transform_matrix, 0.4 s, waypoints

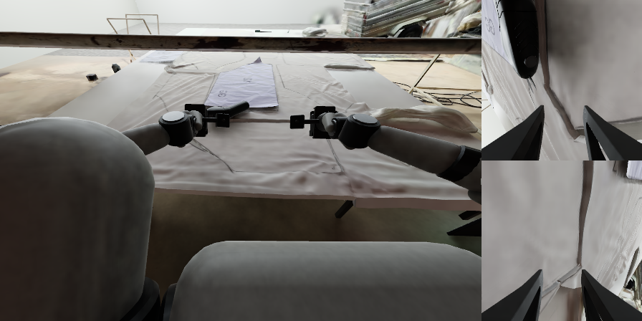R 587 -207 53, 75 0 -66, 66 -1 75, 36. L 590 205 56, 75 0 -66, -66 0 -75, 36. Base. Camera 63 61 409, 70 0 -72, 0 -100 1
right matrix: 0.005 0.664 0.748 0.587 1.000 -0.006 -0.002 -0.207 0.003 0.748 -0.664 0.053; gripper: 0.036
left matrix: 0.001 -0.659 0.752 0.590 -1.000 0.003 0.003 0.205 -0.004 -0.752 -0.659 0.056; gripper: 0.036
base: 0.000 0.000 0.000

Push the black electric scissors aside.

right matrix: 0.006 0.663 0.748 0.587 1.000 -0.006 -0.003 -0.207 0.003 0.748 -0.663 0.053
left matrix: 0.001 -0.658 0.753 0.590 -1.000 0.002 0.004 0.205 -0.004 -0.753 -0.658 0.056
base: 0.020 -0.004 0.000
